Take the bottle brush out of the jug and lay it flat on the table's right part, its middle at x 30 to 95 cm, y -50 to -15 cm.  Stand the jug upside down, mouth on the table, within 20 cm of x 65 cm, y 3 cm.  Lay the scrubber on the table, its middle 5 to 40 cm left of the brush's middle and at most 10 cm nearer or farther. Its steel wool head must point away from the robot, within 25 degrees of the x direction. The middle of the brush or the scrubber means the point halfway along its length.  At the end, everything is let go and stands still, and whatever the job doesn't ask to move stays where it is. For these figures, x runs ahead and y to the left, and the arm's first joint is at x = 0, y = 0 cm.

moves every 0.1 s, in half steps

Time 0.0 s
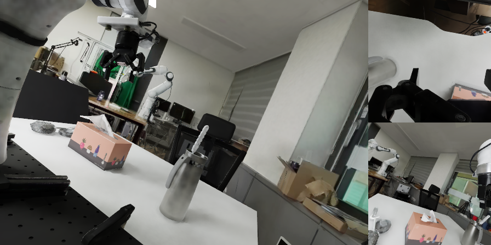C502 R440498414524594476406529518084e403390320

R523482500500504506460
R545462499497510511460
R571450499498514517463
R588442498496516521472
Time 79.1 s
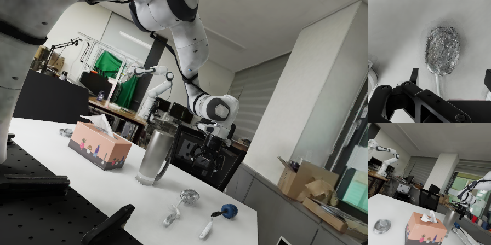C502 R542552459500600500591500459084e456434395

done
